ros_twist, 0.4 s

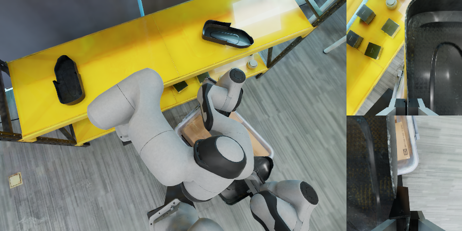R 338 -275 63, -32 -10 -94, 11 -99 7, 2. L 424 248 10, -2 10 -99, 57 -82 -9, 3. Camera 70 33 906, 9 21 -97, 92 -38 0

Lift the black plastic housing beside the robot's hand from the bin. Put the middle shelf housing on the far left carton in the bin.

right_twist: {linear: {x: 0.001, y: -0.001, z: 0.000}, angular: {x: 0.00, y: 0.00, z: 0.00}}
right_gripper: {position: 0.000}
left_twist: {linear: {x: -0.031, y: -0.163, z: -0.208}, angular: {x: 0.01, y: 0.01, z: -0.64}}
left_gripper: {position: 0.000}
